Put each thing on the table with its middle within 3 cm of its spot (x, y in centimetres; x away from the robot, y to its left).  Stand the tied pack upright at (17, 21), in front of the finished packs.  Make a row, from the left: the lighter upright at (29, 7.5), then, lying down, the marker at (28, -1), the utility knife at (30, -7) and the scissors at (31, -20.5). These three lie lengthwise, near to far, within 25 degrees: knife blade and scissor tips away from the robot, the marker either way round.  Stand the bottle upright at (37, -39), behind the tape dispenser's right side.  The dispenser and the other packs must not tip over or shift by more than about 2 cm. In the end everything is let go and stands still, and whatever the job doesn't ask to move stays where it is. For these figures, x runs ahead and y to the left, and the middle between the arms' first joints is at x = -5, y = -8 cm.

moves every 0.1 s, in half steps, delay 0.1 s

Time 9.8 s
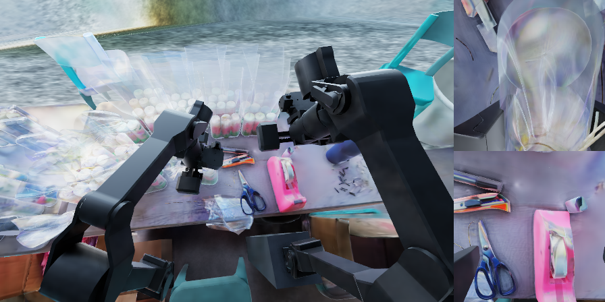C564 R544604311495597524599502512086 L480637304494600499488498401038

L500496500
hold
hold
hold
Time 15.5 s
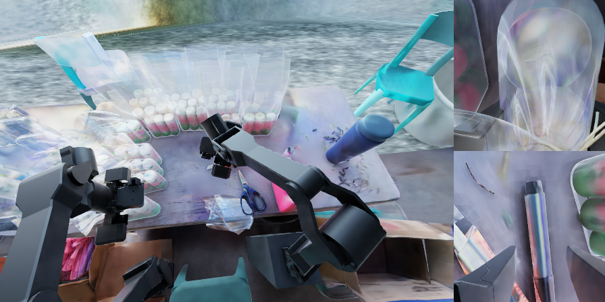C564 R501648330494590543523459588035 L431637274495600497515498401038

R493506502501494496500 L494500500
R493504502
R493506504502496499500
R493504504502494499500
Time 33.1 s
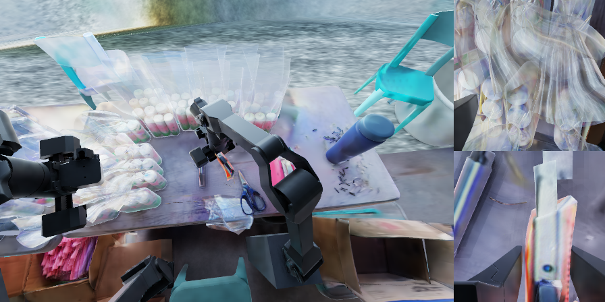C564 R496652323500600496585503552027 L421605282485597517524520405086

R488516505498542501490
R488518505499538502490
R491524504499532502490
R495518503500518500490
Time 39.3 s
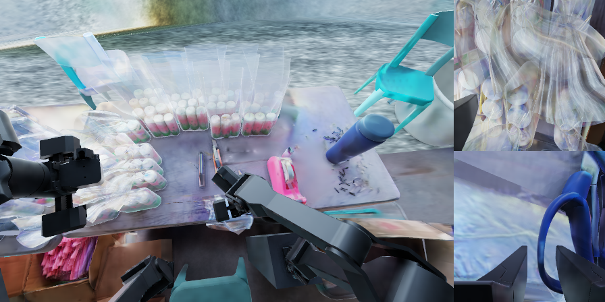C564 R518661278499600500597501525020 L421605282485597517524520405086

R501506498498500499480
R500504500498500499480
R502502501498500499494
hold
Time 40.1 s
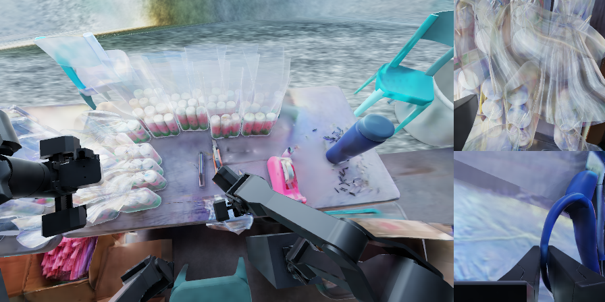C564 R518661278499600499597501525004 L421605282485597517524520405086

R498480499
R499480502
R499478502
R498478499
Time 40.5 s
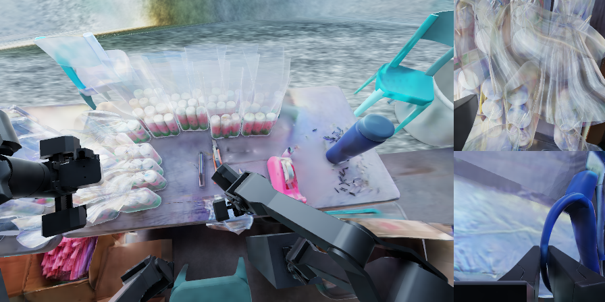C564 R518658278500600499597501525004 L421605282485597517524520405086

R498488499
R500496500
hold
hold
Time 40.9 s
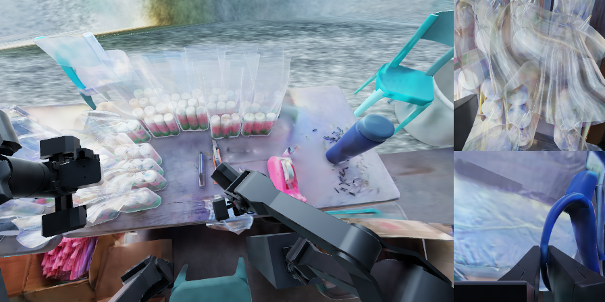C564 R518656278500600499597501525004 L421605282485597517524520405086

hold
R497498518500502500497
R492494566500510500497
R491492622502518501497
R503498654502522501497
R519508648502522501497
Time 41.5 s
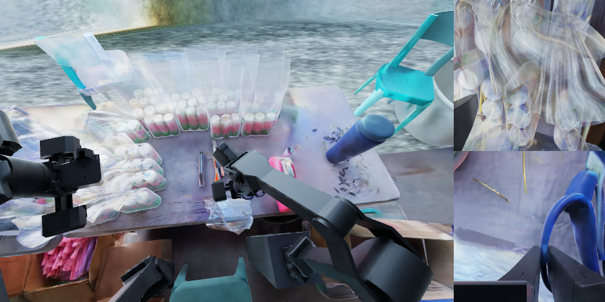C564 R516655294499600499599501517004 L421605282485597517524520405086

R521508605502516501497
R512504547500506500497
R501502511
hold
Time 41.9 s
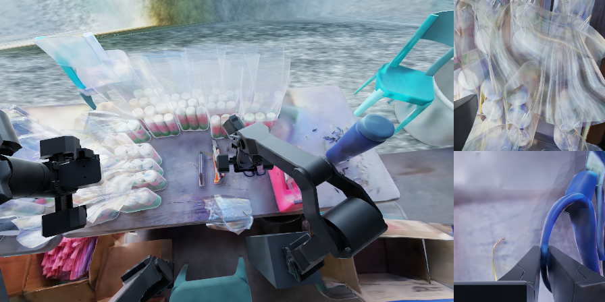C564 R519657311499600499600501508004 L421605282485597517524520405086

hold
hold
R502512501
R500522500
R502526501
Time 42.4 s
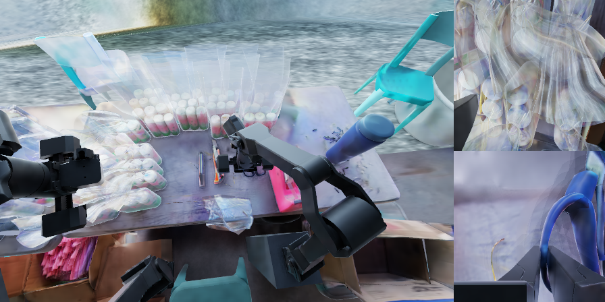C564 R519658311499600499600501508004 L421605282485597517524520405086

R500520500
R500510500500500500517
R498504499500500500517
R500500500500500500515
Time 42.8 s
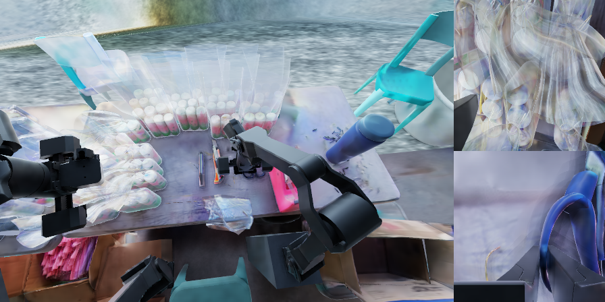C564 R519661311499600499600501508014 L421605282485597517524520405086

hold
hold
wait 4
R498490499
R501478498
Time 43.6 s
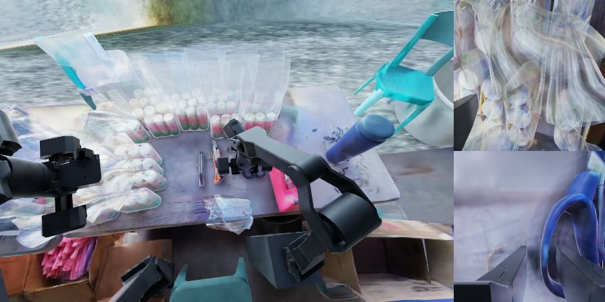C564 R519661311499600499600501508020 L421605282485597517524520405086

R500470500
R499468502
R499470504502502501500
R500470506
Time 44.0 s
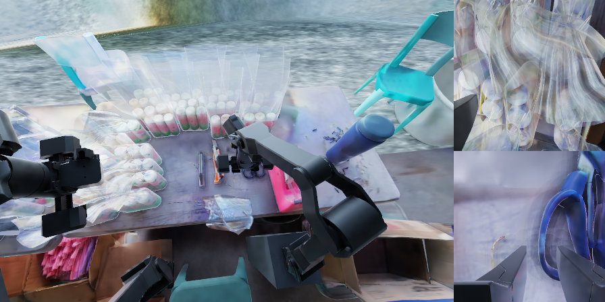C564 R519656311499600499600501508020 L421605282485597517524520405086

R500470506502504499500
R498470506
R498468506502506501500
R498468506
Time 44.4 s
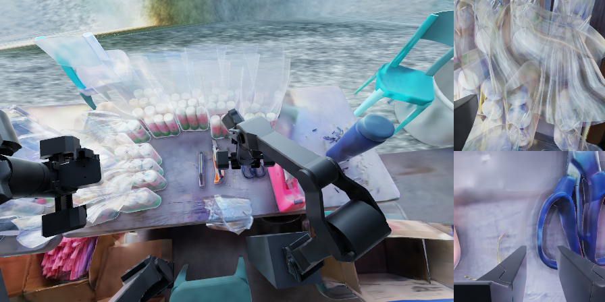C564 R519650312500600500600500506020 L421605282485597517524520405086

R500468508504504501500
R500470508504504499500
R500470506502504499530
R500470506502506501530
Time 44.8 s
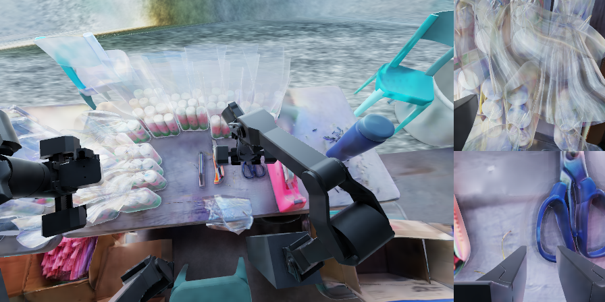C564 R519645313500600501600500503026 L421605282485597517524520405086

R499480504502502501517
R499492502
hold
hold
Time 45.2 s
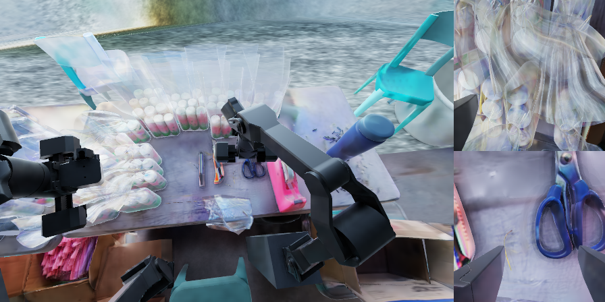C564 R519642314500600502600500501051 L421605282485597517524520405086

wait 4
R518494511502510499500
R561484533513536497500
R619470556524566494500
R663460557532586490500
R675456542534590491500
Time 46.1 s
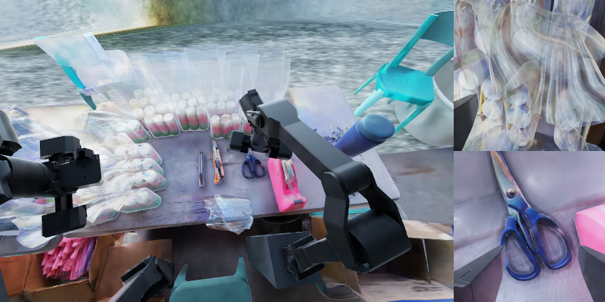C564 R535638321506599513596498471051 L421605282485597517524520405086

R658460523531580492500
R604474508521552493500
R543490502507522496500
R508498500
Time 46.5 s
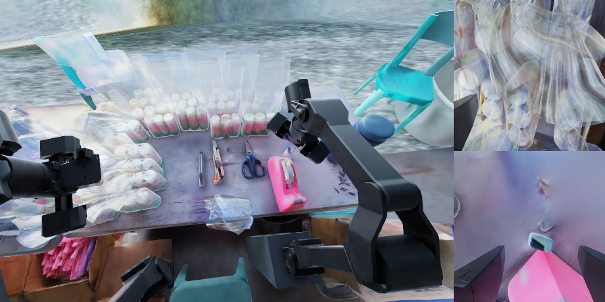C564 R561631325520595524572502431051 L421605282485597517524520405086

hold
hold
hold
R502512501499502504500
R501524502496504505500
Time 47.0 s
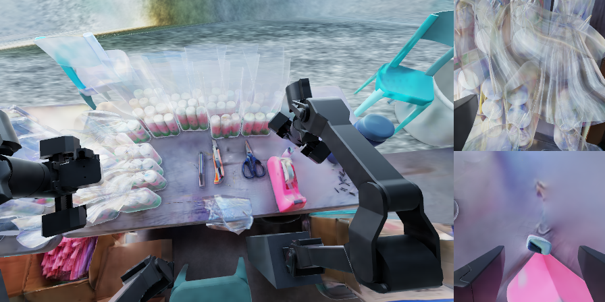C564 R561631325521595524572502430051 L421605282485597517524520405086

R502532501495504505500
R499530502496504505500
R502530501495504505500
R500532500495504505500
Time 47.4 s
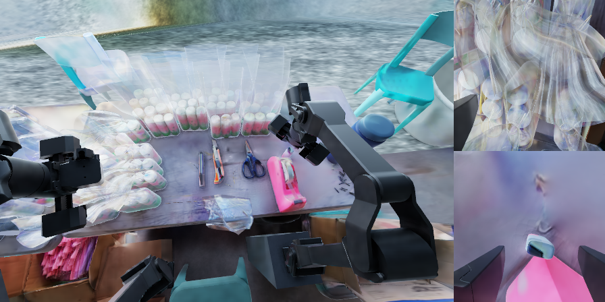C564 R561637325518596521570503428051 L421605282485597517524520405086

R499530502496504505500
R501530502497504503500
R500532500
R500532500
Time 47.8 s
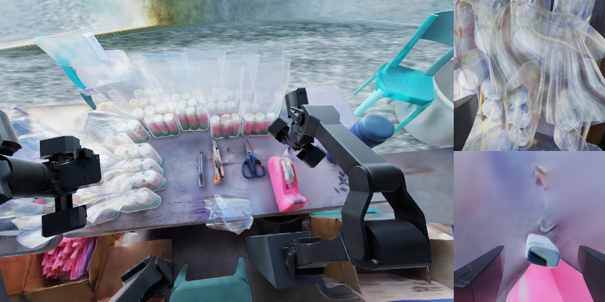C564 R562643325516597518568503426051 L421605282485597517524520405086

R500520500
R500512500
R498512499
R500512500499500502460
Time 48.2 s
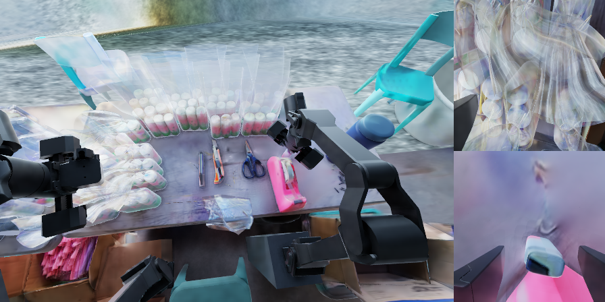C564 R562646325516597518567502426051 L421605282485597517524520405086

R500508500499500502460
R500504500500500500472
R501502498498500499485
R501502496498500499486
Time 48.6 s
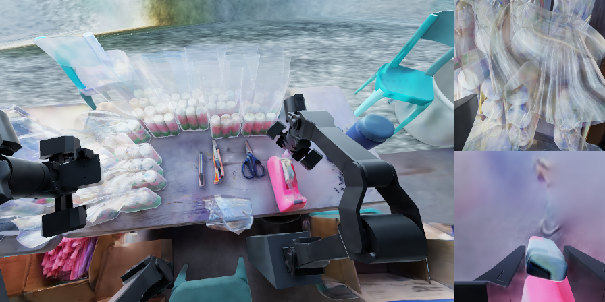C564 R561647325516597518567503426022 L421605282485597517524520405086

R501502498498500499486
R499492498
R501482498
R499474502
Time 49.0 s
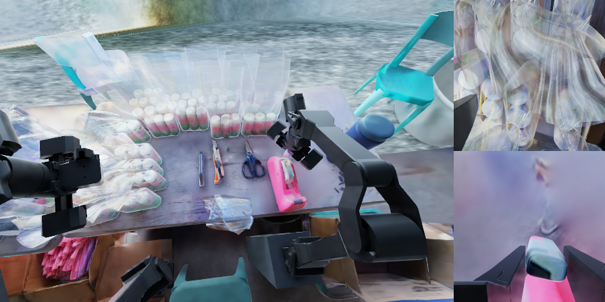C564 R561647325516597517567502426022 L421605282485597517524520405086

R499470502
R496472505502498501490
R495474509
R492476514502496499490
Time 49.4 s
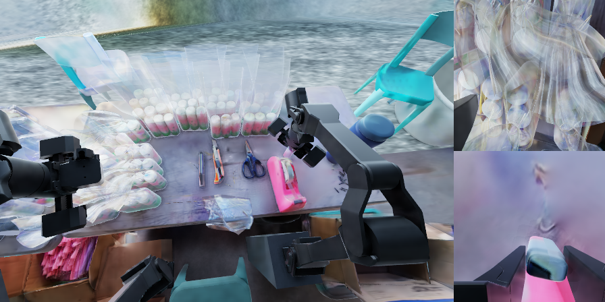C564 R561642326516597517568502426022 L421605282485597517524520405086

R489480516501494498490
R493488511
R499494504
hold
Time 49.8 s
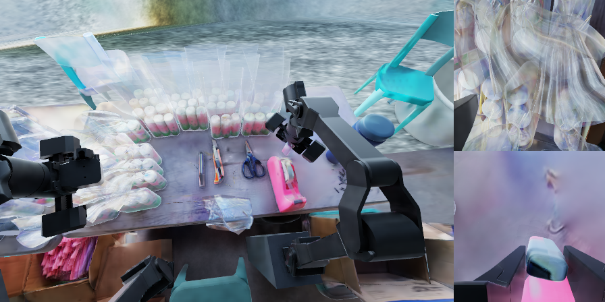C564 R560639328516597518570502428022 L421605282485597517524520405086

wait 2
R488498507500494500490
R453498518499476502490
R404496534498450501490
R354494539498426501490
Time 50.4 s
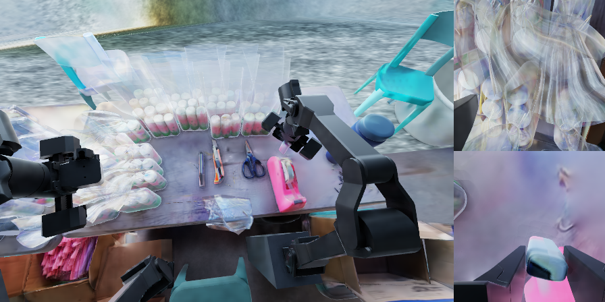C564 R554638330514597519577502436022 L421605282485597517524520405086

R314494534498408499490
R282496515500396500490
R262498490500390500490
R256500460502388501490
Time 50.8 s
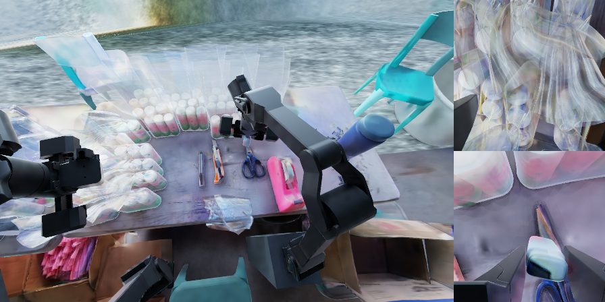C564 R516638336499598522600502496022 L421605282485597517524520405086

R266504431504392499490
R290506413504402499490
R324502408504416501490
R372504421503436503490
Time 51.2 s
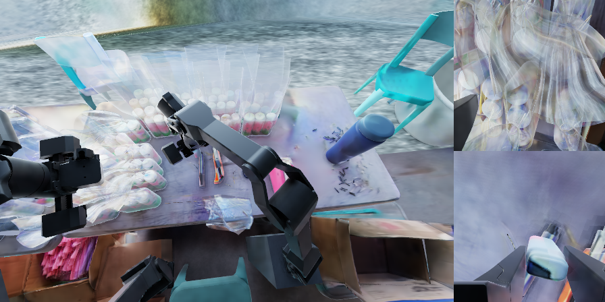C564 R471639323484597517577502564022 L421605282485597517524520405086

R425502448502462501490
R470502479502486501490
R495500496
hold
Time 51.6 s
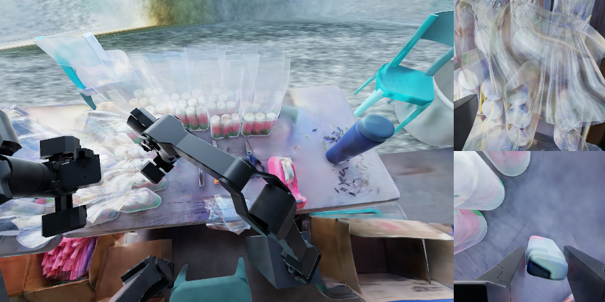C564 R457640314479597513560502580022 L421605282485597517524520405086

hold
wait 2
R502510501
R504524501
R504528501
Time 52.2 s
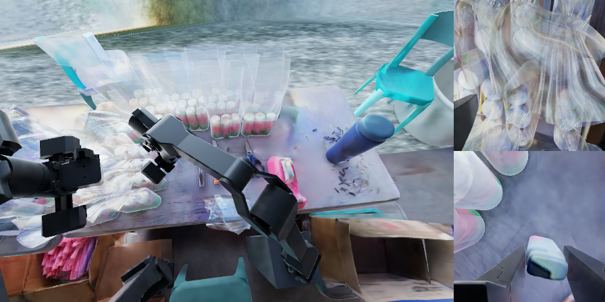C564 R458641314479597513560502580022 L421605282485597517524520405086

R501526502
R499516502
R498512501
R500514500
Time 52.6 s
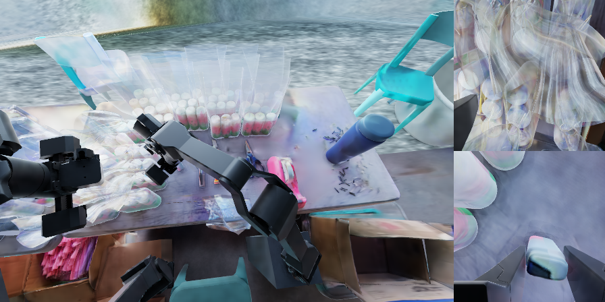C564 R458646315479597513561502580022 L421605282485597517524520405086

R500512500500498500523
R500508500498498499523
R498502499498500499519
hold
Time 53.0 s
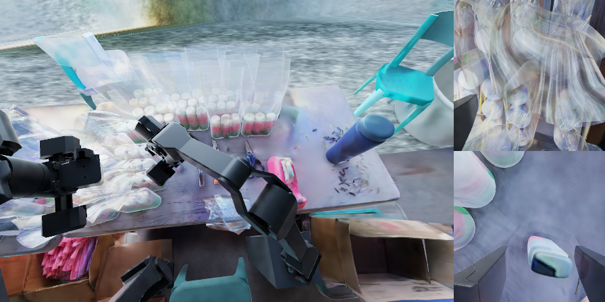C564 R458648315479597513560502580045 L421605282485597517524520405086

hold
hold
R500490500
R500482500
R501478498
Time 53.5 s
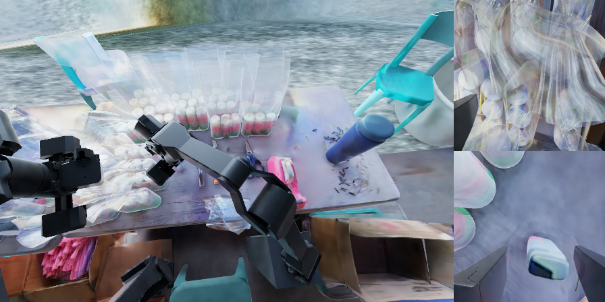C564 R458647315480597513560502580045 L421605282485597517524520405086

R502474501
R501478498
R502476501
R502476501500500500540
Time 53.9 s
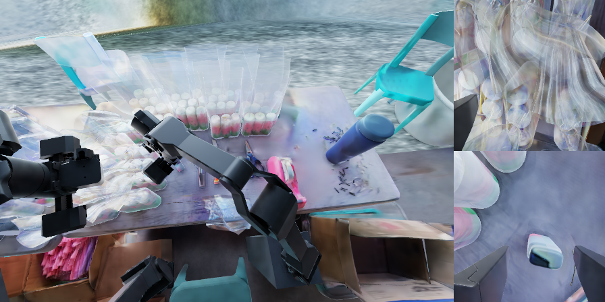C564 R458642315480597513560502580045 L421605282485597517524520405086

R502476501500500500540
R500486500500500500528
R502496501500500500506
hold
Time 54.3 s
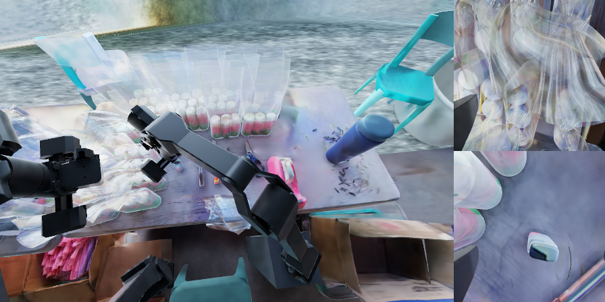C564 R458638315479597513560502580087 L421605282485597517524520405086

hold
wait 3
R506498508502502501500
R524496527503510503500
R550490551507520504500
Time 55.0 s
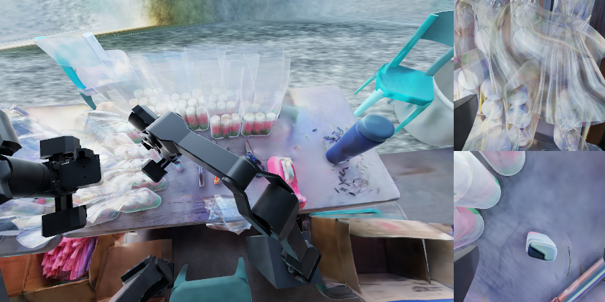C564 R459638316479597513561502579086 L421605282485597517524520405086

R581484576512530508500
R609478592516538509500
R639476598518546509500
R668474598523552508500
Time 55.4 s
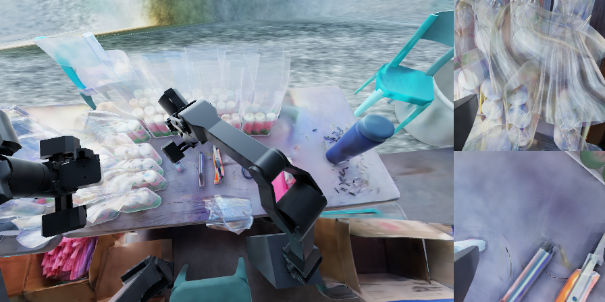C564 R477635331479594527576499565086 L421605282485597517524520405086

R692474586525558509500
R711476569527562507500
R724478545529564506500
R731478520532566505500
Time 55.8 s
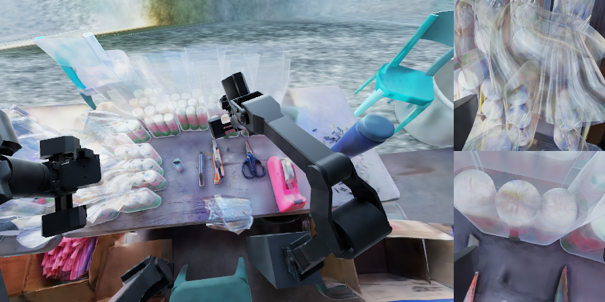C564 R517629347489586550596495528086 L421605282485597517524520405086

R730482493531568502500
R721486465529566500500
R707492443530564498500
R686496427528562497500
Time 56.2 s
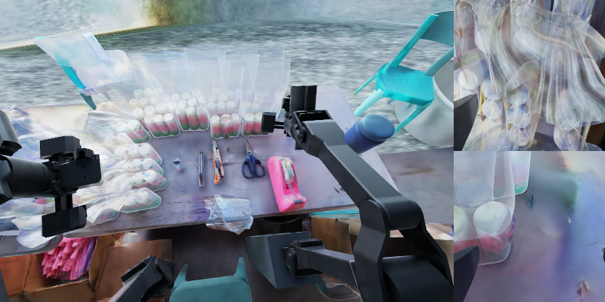C564 R562626343516573566598495481086 L421605282485597517524520405086

R663498414526558495500
R635500411524550494500
R608502416520544495500
R582504427516536496500
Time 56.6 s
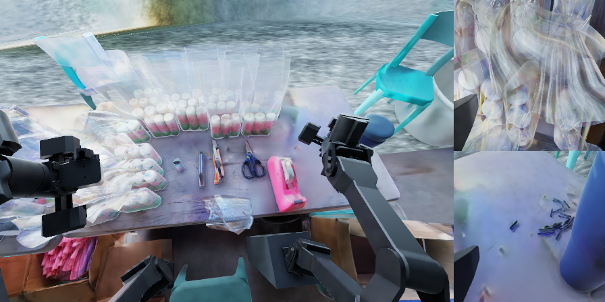C564 R592625326544560566584498445086 L421605282485597517524520405086

R557502443512526495500
R530502465507514498500
R512500487502506499500
R503500497
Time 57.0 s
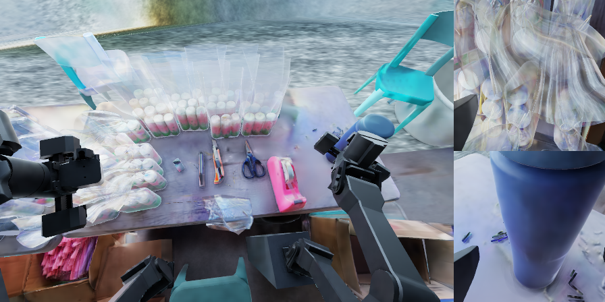C564 R602626316556555562574501433086 L421605282485597517524520405086

hold
hold
hold
R505510504502500499500
R510520509505500497500
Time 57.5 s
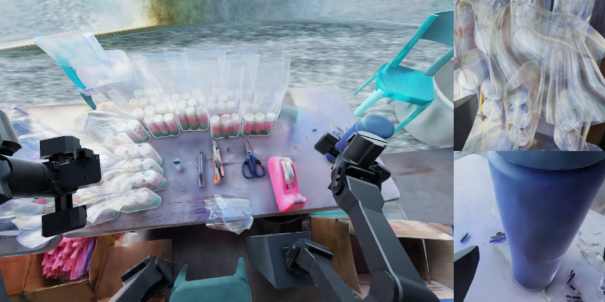C564 R603626316556554562574501432086 L421605282485597517524520405086

R512526510505500495500
R511524511504500495500
R509524511504500495500
R509526511505500495500
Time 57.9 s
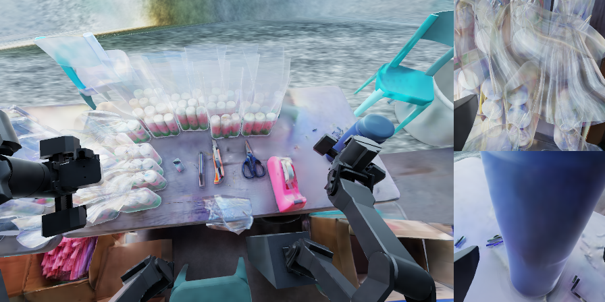C564 R605631318558551564574501432086 L421605282485597517524520405086

R512526510505500495500
R512526510504500495500
R511524511504500495500
R509524511505500495500
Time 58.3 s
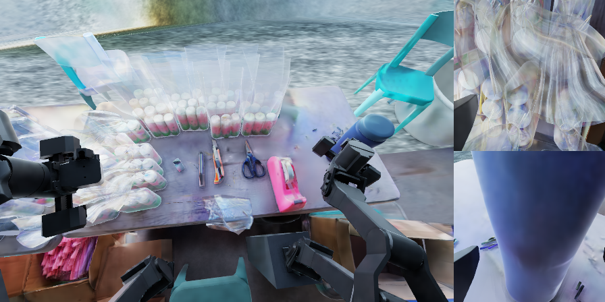C564 R607636320560546565573501432086 L421605282485597517524520405086

R509526511505498495500
R512524510505500495500
R513522512
R515522514503500497500
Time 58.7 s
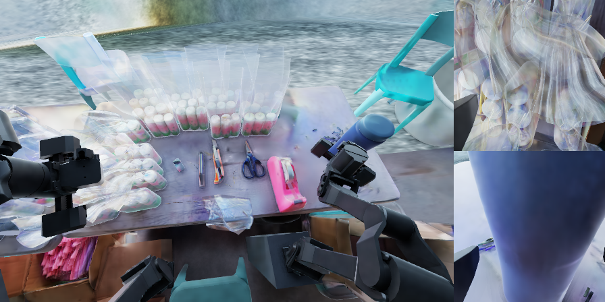C564 R609641323561542567574501433086 L421605282485597517524520405086

R517518515
R515514514
R509510511
R508508510
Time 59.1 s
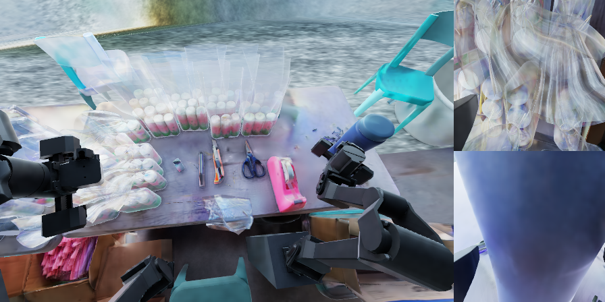C564 R612645325562541567574501432086 L421605282485597517524520405086

R511508513
R511510513
R509508511
R508506510
